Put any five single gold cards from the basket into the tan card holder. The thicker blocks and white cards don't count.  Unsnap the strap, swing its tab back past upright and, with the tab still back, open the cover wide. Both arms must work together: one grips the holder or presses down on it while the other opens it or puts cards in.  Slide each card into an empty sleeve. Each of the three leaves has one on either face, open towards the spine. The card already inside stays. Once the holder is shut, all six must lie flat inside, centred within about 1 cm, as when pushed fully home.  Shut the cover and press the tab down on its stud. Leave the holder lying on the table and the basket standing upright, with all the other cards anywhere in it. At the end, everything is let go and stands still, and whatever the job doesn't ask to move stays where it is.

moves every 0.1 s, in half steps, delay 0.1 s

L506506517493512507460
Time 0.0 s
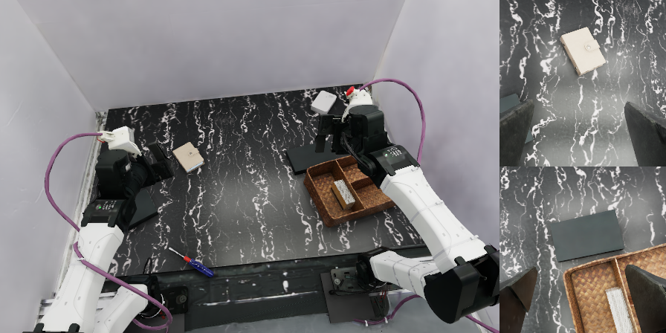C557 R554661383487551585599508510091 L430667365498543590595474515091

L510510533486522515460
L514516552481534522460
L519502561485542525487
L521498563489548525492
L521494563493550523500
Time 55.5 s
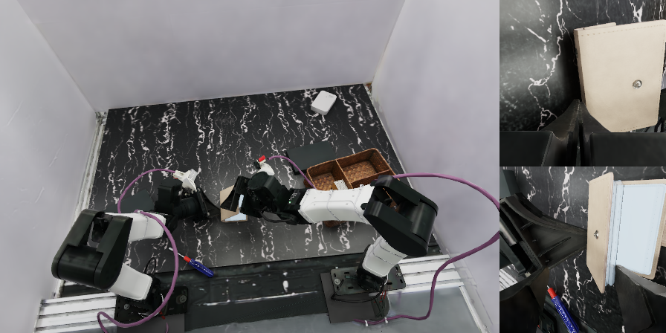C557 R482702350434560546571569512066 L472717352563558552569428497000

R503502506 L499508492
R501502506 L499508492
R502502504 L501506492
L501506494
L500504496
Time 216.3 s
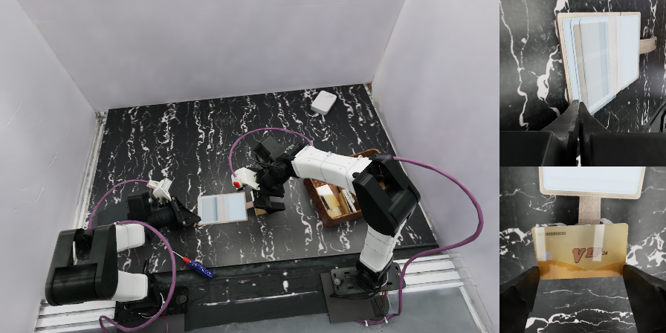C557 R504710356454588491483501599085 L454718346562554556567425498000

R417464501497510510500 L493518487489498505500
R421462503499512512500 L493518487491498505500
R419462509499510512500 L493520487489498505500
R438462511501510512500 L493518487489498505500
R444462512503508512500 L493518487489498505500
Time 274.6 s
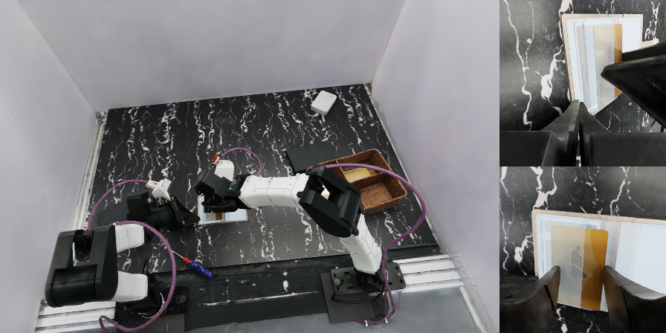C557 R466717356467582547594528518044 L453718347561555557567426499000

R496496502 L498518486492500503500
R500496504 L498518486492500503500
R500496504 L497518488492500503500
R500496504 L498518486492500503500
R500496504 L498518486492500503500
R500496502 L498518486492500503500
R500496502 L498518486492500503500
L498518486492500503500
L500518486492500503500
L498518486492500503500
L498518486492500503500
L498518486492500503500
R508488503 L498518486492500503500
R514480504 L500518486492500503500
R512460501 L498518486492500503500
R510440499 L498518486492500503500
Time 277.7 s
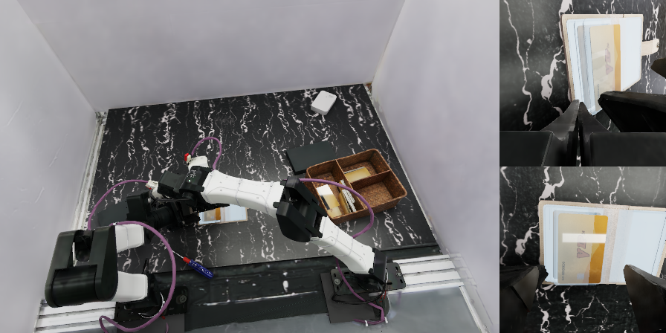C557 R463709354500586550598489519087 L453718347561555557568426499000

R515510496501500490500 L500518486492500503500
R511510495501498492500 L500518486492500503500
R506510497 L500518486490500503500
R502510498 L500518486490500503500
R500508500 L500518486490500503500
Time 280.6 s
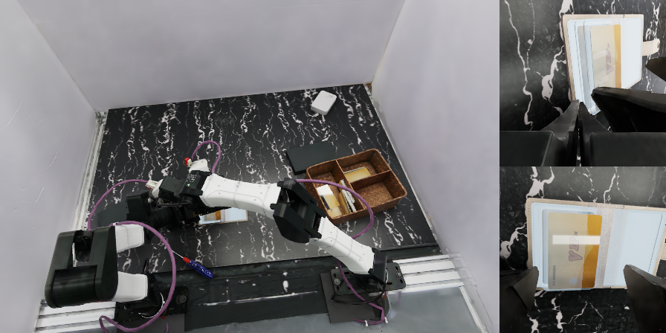C557 R465712354503585552597484520087 L453718347561555557568427499000

R500506502 L500518486490500501500
L500518486490500503500
L500518486490500503500
L500518486490500503500
L500518486490500501500
L500518486490500501500
R502506502 L500518486490500501500
R504510502 L500518486490500503500
R504510502 L500518486490500503500
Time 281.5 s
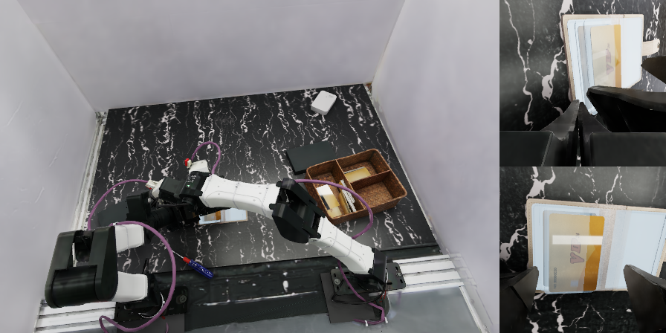C557 R465714354504585552596484520087 L453718347561555557568427499000

R504510504 L500518486490500503500
R500508504 L500518486490500501500
R500506504 L500518486490500501500
R500504504 L500518486490500501500
R500504504 L500518486490500501500
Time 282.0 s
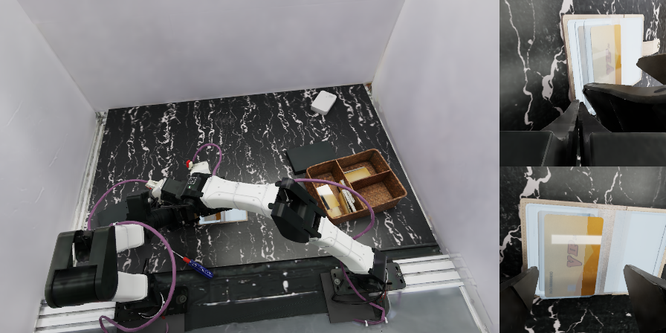C557 R466715354504586552596483521087 L453718347561555557568427499000

R500504504 L500518486490500501500
R500504502 L500518486490500503500
R500504502 L500518486490500503500
R500504502 L500518486490500503500
R500504502 L500518486490500501500
R502504502 L500518486490500501500
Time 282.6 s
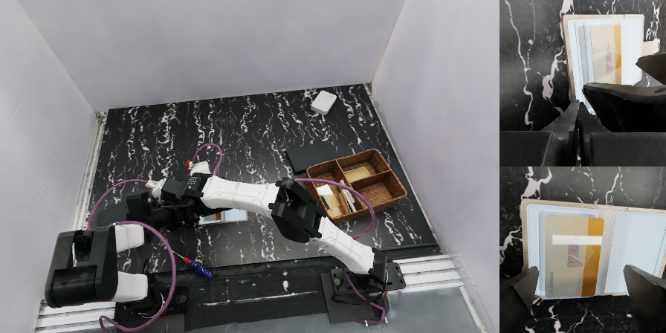C557 R466716354503585552596484521087 L453718347561555557568427499000

R504502500 L502518486490500501500
R506502499 L502518486490500501500
R506502499 L500518486490500501500
R506502499 L500518486490500501500
R506502499 L500518486490500503500
R510502501 L502518486490500503500
R516500502 L502518486490500503500
R520500502 L500518486490500503500
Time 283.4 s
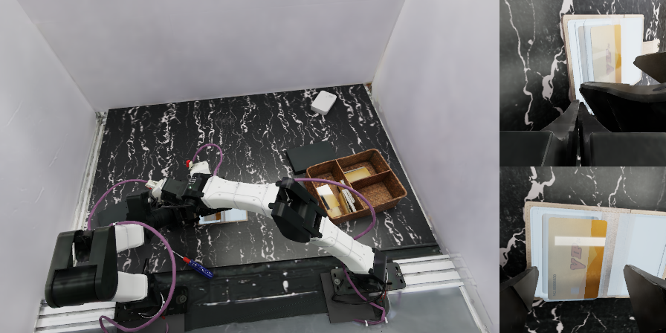C557 R465716354502585552597485521087 L453718347561555557568427499000

R524500503 L500518486490500503500
R524500505 L500518486490500503500
R520498504 L500518486490500503500
R520498504499500494500 L500518486490500503500
R520498504499500492500 L500518486490500503500
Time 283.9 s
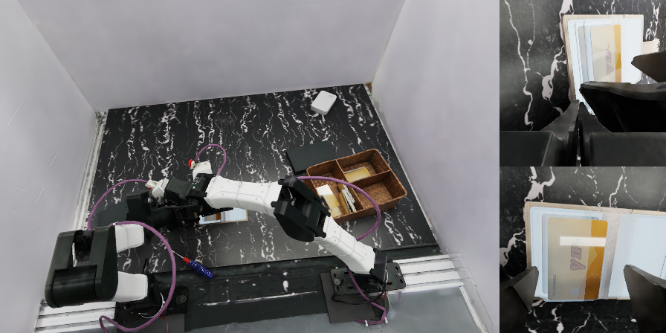C557 R465716354499586552597488520088 L453718347561555557568427499000

R522498504499500492500 L500518486490500503500
R522498504499500490500 L500518486490500503500
R520498504501500492500 L500518486490500503500
R520498504501500492500 L500518486492500503500
R518498504501500492500 L500518486492500503500
R518498504501500492500 L500518486490500503500
R518498502501500492500 L500518486490500503500
R518498502501500492500 L500518486490500503500
R516498502501500492500 L500518486490500503500
R516498502501500492500 L500518486490500503500
R516498502501500492500 L500518486490500503500
R516498502501500492500 L500518486490500503500
R514498502501500494500 L500518486492500503500
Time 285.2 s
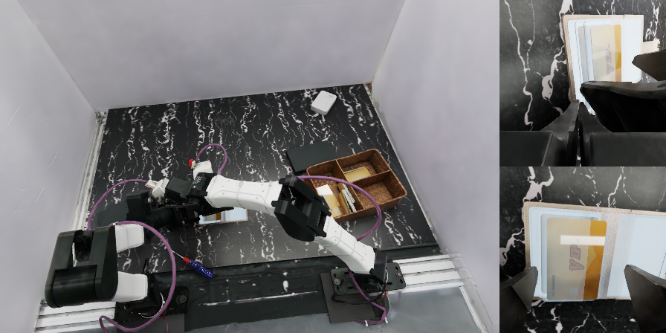C557 R466716355500586551597488521089 L453718347561555557568427499000

R504500500 L500518486490500503500
L500518486490500503500
L500518486490500503500
L500518486490500503500
L500518486490500503500
L500518486490500503500
R506494499 L500518486490500503500
R508488499500502498500 L500518486492500503500
R510482499 L500518486492500503500
R512474499 L500518486490500503500
R516466500 L500518486490500503500
R520456500 L500518486490500503500
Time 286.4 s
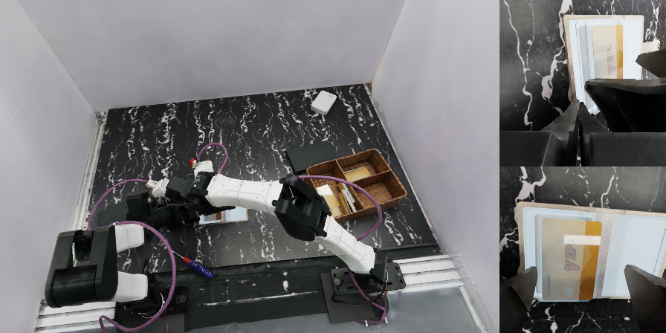C557 R467716355501586551597487520089 L453718347561555557568427498000

R526446501500504496500 L500518486490500503500
R532438502 L498518486490498503500
R534434504503504494500 L495518487490498503500
R502426504505502511500 L499512488492500501500
R460432498507500527500 L499512490494500501500
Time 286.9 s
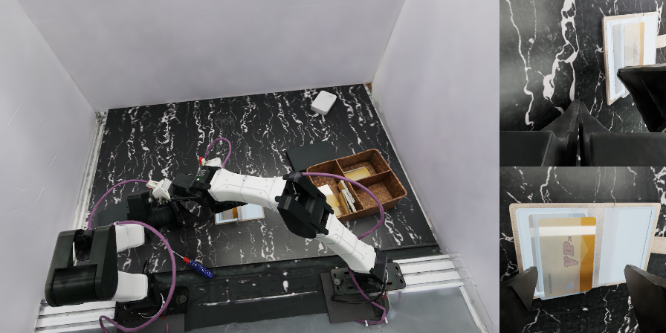C557 R483713357521585548592467518089 L453719346560556557568427499000

R434440495508498537500 L499512490494500501500
R422450495510498541500 L499512490494500501500
R412458494509498545500 L499512488494500501500
R408460496509498547500 L499512488494500501500
R408460496509500547500 L499512488494500501500
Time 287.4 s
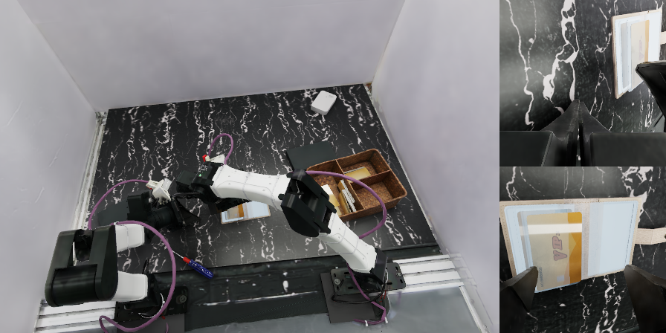C557 R486710356524584548591463519089 L453719346560556557568427499000

R412462496507500545500 L499512488492500501500
R416472497505500543500 L499512488492500501500
R424484498504500537500 L499512490494500501500
R441498502503500528500 L499512490494500501500
R457506507502502520500 L499512490494500501500
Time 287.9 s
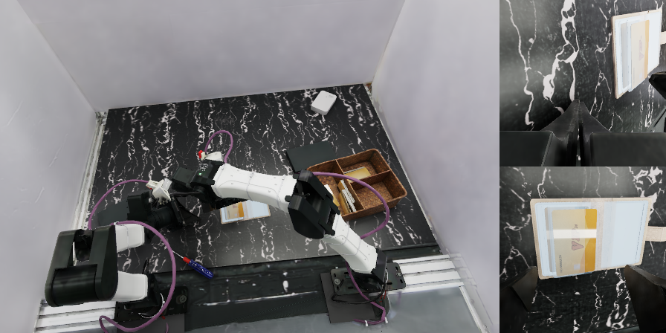C557 R479704355513585550595475519089 L453719346560556557568427499000

R469508511502500514500 L499512490494500501500
R479506510503500508500 L499512488494500501500
R489506509 L499512488494500501500
R497506506 L499512488492500501500
R504506504 L499512488492500501500
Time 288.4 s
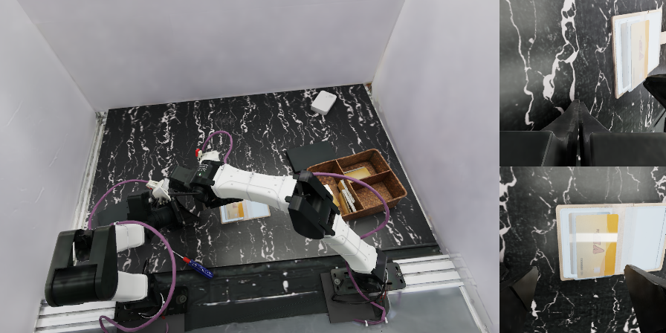C557 R474704356507586551597482518089 L453719346560556557568427499000

R506506503 L499512488494500501500
R506506503 L499512490494500501500
R508506503 L499512490494500501500
R506506503 L499512490494500501500
R506506503 L499512488494500501500
R506506503 L499512488492500501500
R506506501 L499512488492500501500
R506506501 L499512490494500501500
R528510505500496498500 L499492490494500501500
R549516509500492500500 L499470490494500501500
R569518512500488504500 L517466490494498501500
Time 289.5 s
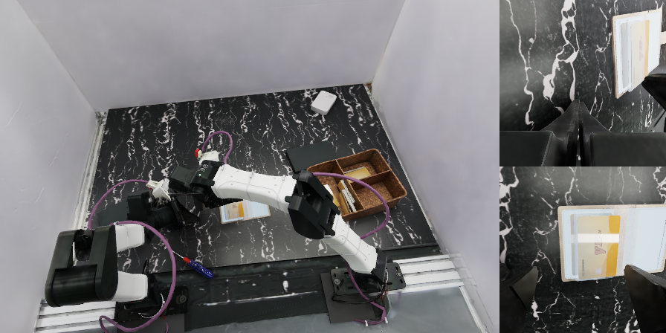C557 R477708355508586551596479520089 L453719346559558556569428501000

R565496517500486514500 L539462496496496498500
R526472519504488523500 L565462509503496494500
R493466513503490525500 L572462520505492489500
R475478505502492518500 L558462524509490487500
R483492494499494512500 L549462530512488485500
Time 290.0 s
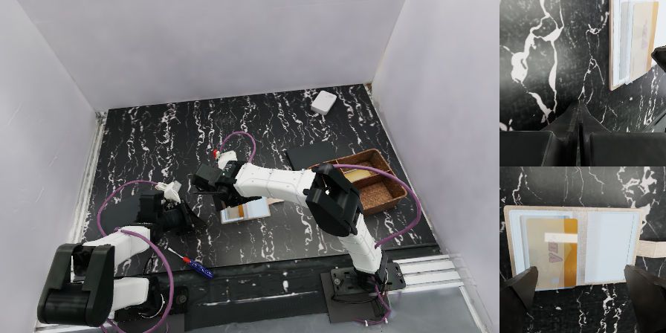C557 R487708359505586552595480523089 L460719342555565551574433506000

R491496491497496508500 L545462531514488485500
R493496491497496508500 L547462529514490485500
R495496491497496506500 L547462527516492486500
R497492494 L535462528514494485500
R496488496 L531466526514496485500
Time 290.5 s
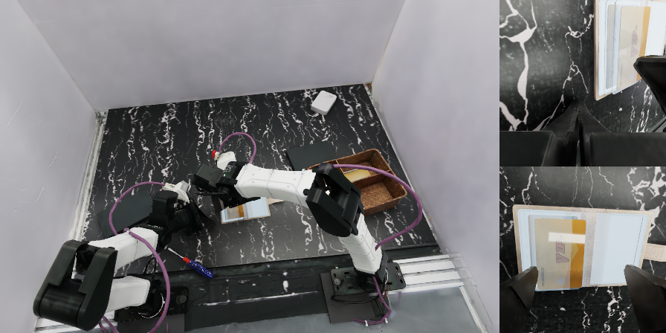C557 R486709358502586551595483525089 L466719343551566555574434510000

R498488498 L531468526512498483500
R500496498 L536470524512500483500
L536474522512502485500
R502506498 L534476520512502485500
R502506498 L529476515509502487500
